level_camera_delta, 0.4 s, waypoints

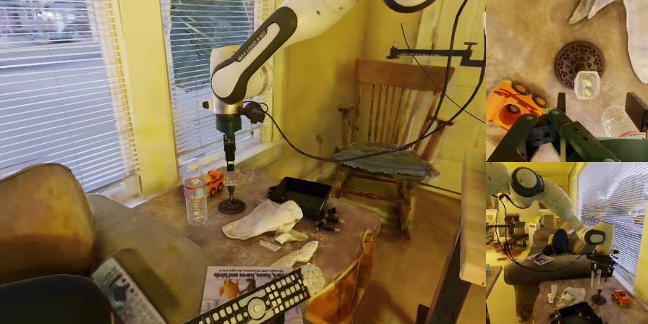R -45 390 866, 1 100 -1, 6 -1 -100, 64. Camera 544, -1 40 91, 100 1 0

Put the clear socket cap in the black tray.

R496564499501500501499
